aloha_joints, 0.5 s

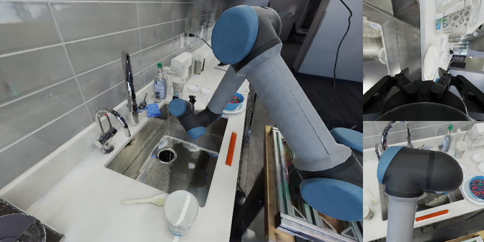R joints -202 -39 111 -195 -141 -40, 557 -287 188, 3 -85 -53, 1 -53 85, 85. Camera 317 475 698, 30 -74 -60, -91 -40 4
[-3.526, -0.685, 1.929, -3.395, -2.460, -0.698, 1.00]

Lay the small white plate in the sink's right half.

[-3.550, -0.661, 1.913, -3.428, -2.445, -0.731, 1.00]
